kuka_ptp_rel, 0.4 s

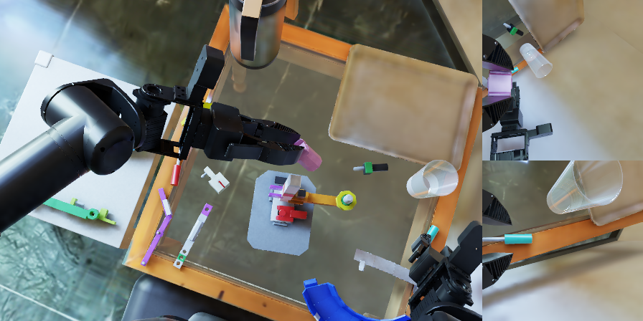R joints 17 -4 -7 -93 -18 42 -10, 312 -324 73, 48 -14 -87, -28 -96 0, 32. L joints -11 32 -36 -88 49 29 -39, 370 -6 264, 17 -94 -30, -66 -34 67, 31. Camera 172 16 1086, 18 6 -98, 31 -95 0

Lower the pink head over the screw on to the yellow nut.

R: GRIP(31.3)
L: PTP_REL {A1 -6.19, A2 -2.01, A3 -7.93, A4 -3.36, A5 -9.91, A6 5.16, A7 6.48}
L: GRIP(0.0)
